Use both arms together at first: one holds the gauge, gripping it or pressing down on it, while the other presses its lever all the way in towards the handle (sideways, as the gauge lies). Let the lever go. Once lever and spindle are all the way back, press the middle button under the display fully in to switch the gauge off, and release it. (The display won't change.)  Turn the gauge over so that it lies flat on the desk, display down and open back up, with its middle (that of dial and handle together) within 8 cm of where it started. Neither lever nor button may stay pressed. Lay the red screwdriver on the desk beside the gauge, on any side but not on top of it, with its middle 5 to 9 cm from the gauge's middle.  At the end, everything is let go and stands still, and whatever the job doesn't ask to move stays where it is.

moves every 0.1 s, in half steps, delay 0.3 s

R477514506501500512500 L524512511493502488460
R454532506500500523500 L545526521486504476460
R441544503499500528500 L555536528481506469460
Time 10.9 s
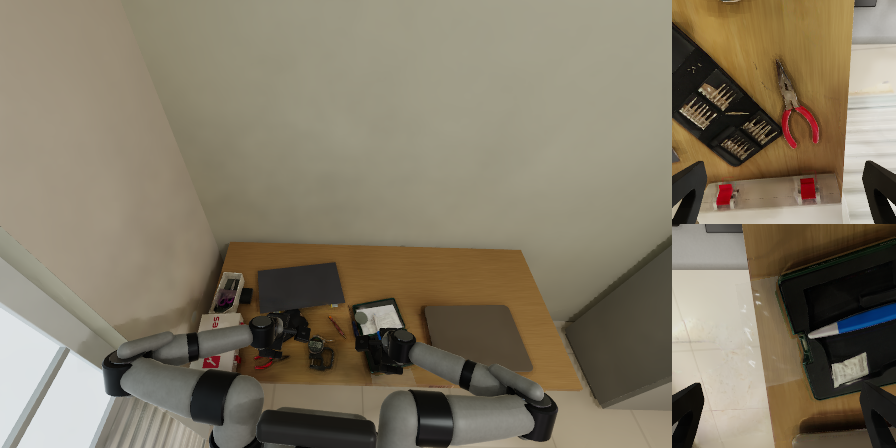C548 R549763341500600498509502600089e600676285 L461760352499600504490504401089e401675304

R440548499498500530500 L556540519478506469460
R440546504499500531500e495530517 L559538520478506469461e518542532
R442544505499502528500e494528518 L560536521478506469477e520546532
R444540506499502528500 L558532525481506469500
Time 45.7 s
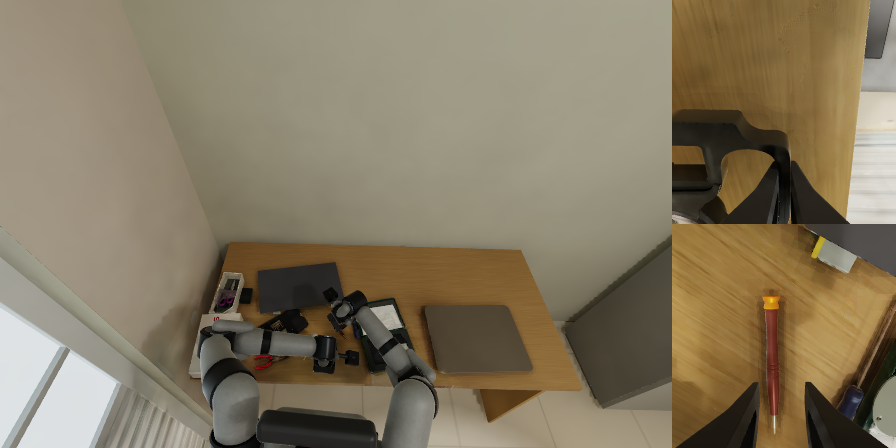C548 R512788384486597522582499557025e561731312 L500789345499600507492507401006e432704329

L497504500
hold
Le502492503
Le502492503
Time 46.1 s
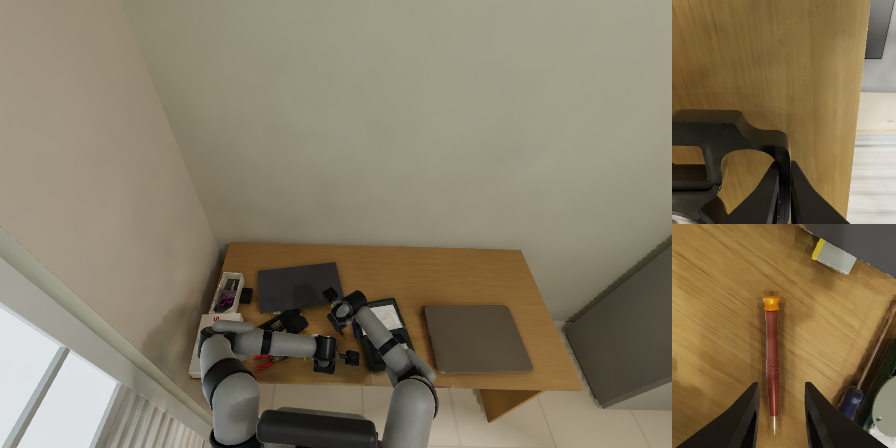C548 R512788384486597522582499557025e561731312 L500789345499600507492507401006e432704329

hold
L502498503
hold
hold
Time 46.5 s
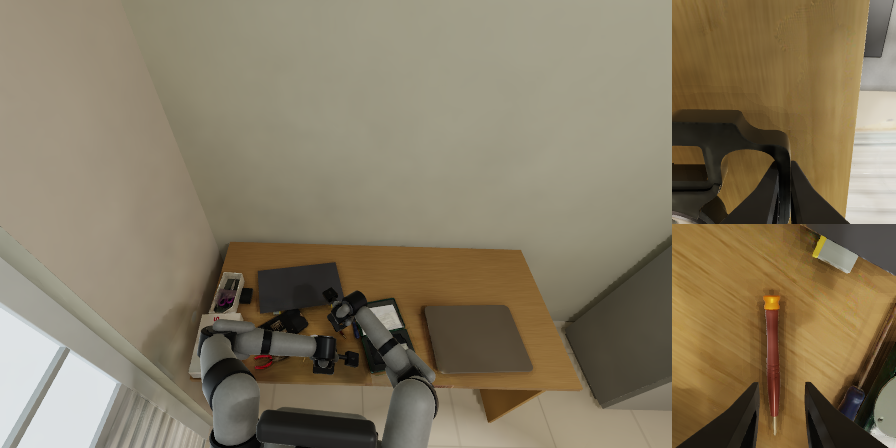C548 R512789383486597521582499557025e561731312 L499789345499600508492508401006e432703329

hold
hold
hold
hold
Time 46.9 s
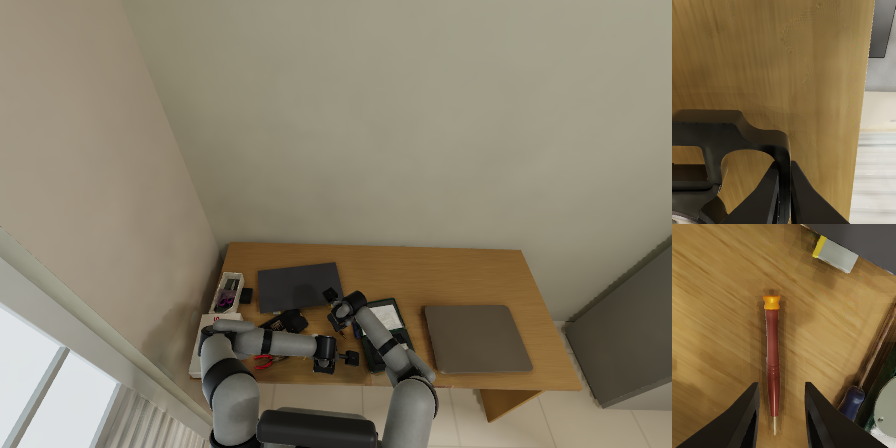C548 R512789383486597521582499557025e561731312 L500789345499600508492508401006e432703329

R498518497 L499512498
R495536497500496500500 L500524500
R496542495 L500530497
R503530500 L500528497
R509516511 L502520499
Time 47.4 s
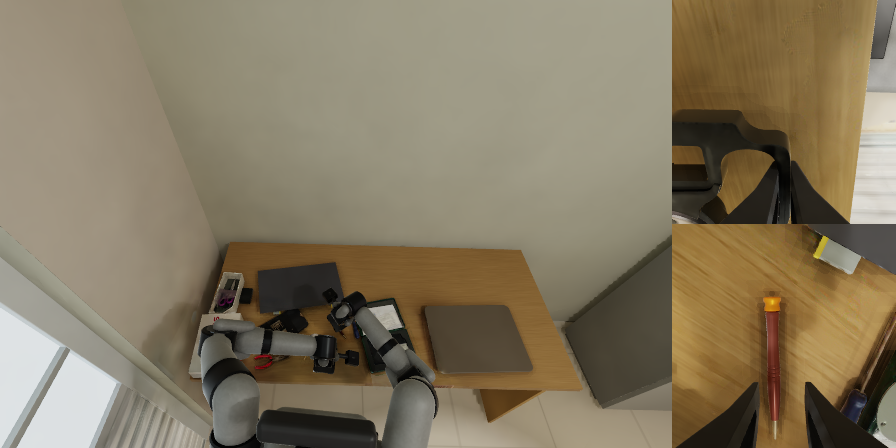C548 R510793382485597521581500558025e561731312 L500791346499600508492507401006e433704329

R506516508 L501516502e508496504
R505508506502500499474e495506497 L501508502503502500525e507494505
R505504506502502499475e495508497 L500500503501502502525
R500500500500500500500 L500500500500500500519
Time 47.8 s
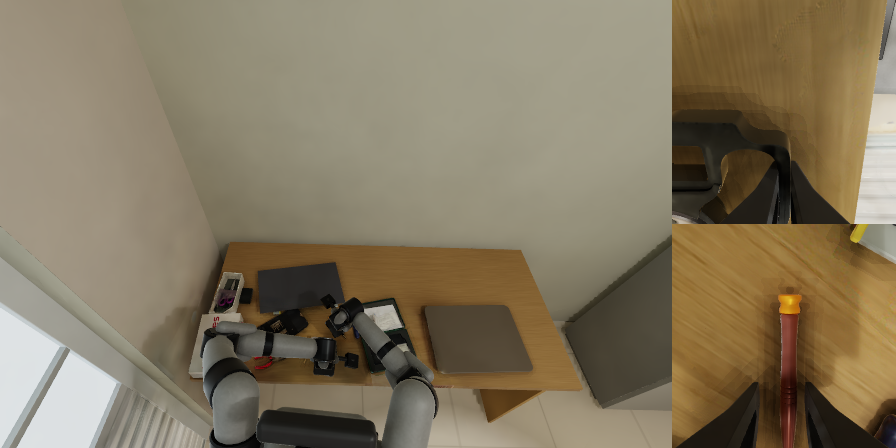C548 R510798382485597520581500559025e560731312 L500796345499600507492507401006e434705329

R500500500500500500504 L500500500
hold
hold
hold
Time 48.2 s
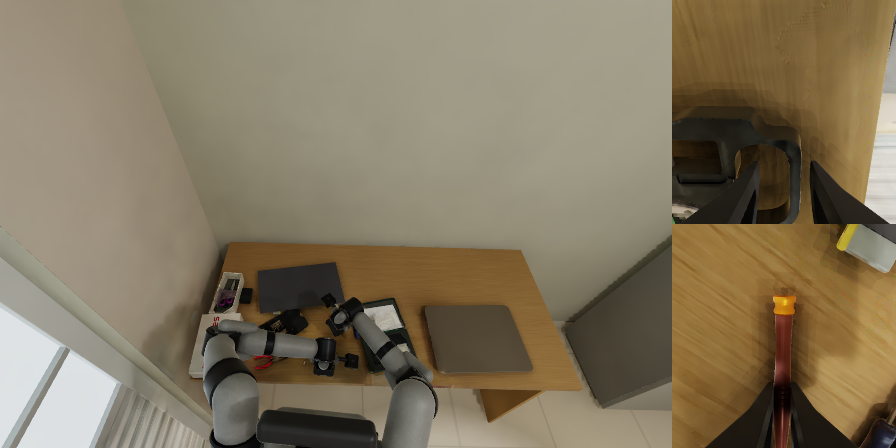C548 R511798383486597521581499559009e560731312 L500796346499600508491508401029e434705330

hold
hold
hold
hold
